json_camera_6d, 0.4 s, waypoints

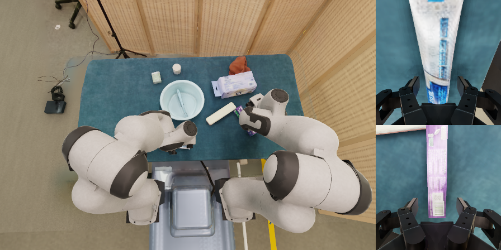R 360 -12 1079, 0 32 95, 88 -45 15, 62. L -103 113 1120, -35 30 89, 4 95 -31, 60. Camera 1126, -1 -31 -95
{"right": {"position": [0.360, -0.012, 1.079], "rotation": [-0.475, -0.834, 0.281, 0.880, -0.452, 0.148], "gripper": 0.062}, "left": {"position": [-0.103, 0.113, 1.120], "rotation": [0.937, 0.075, 0.342, 0.036, 0.951, -0.306], "gripper": 0.060}}

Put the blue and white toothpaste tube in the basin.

{"right": {"position": [0.360, -0.013, 1.079], "rotation": [-0.475, -0.834, 0.281, 0.880, -0.452, 0.148], "gripper": 0.062}, "left": {"position": [-0.103, 0.113, 1.126], "rotation": [0.940, 0.066, 0.335, 0.046, 0.948, -0.315], "gripper": 0.015}}
